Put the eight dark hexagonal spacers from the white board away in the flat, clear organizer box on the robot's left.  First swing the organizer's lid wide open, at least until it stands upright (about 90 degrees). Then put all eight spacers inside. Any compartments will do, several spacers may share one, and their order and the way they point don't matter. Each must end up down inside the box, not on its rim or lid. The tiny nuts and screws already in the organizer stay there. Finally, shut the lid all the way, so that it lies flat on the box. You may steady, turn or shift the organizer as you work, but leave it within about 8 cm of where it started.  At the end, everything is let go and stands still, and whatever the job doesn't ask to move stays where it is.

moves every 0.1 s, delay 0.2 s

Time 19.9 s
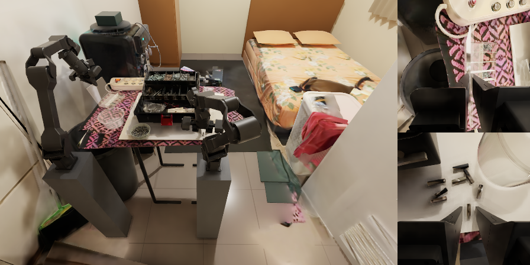C545 R505657410505596528599499486013 L357634481532594514593472476001

R500500500
R500499500
R500498499
R499493498
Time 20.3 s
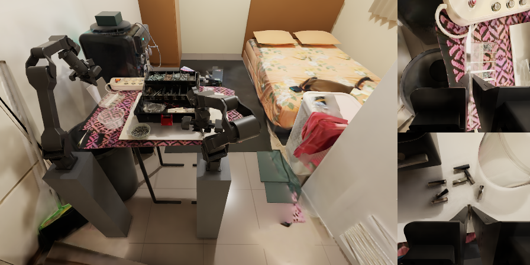C545 R505657410505596527599499486004 L357634481532594514593472476001

R499488496
R499490498
R499490498
R499487498
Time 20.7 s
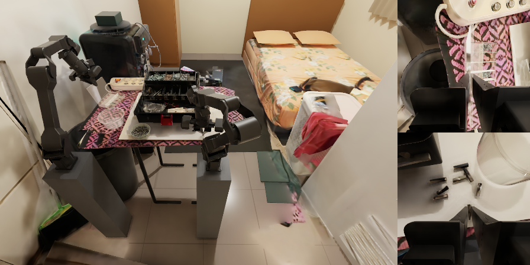C545 R505654408505596526599498486004 L357634481532594514593472476001

R499484497
R499489498
R499490498
R499487498
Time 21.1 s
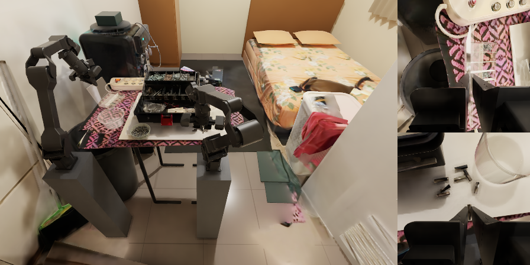C545 R505650407505596526599498486004 L357634481532594514593472476001

R499484498
R499488499
R499488499
R499486499
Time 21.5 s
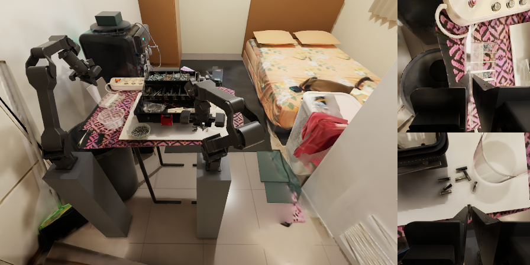C545 R504645407505596526599498486004 L357634481532594514593472476001

R500484499
R499489500
R499489501
R499486502
